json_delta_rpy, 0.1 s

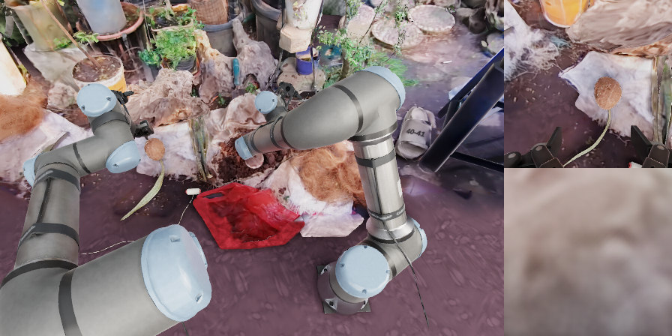R 728 -199 37, 59 -34 -73, -66 -73 -19, 84. L 429 341 223, 37 13 -92, 34 -94 0, 87. Camera -176 -25 942, 56 -2 -83, -4 -100 -1

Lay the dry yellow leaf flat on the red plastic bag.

{"right": {"grip": 0.91}}
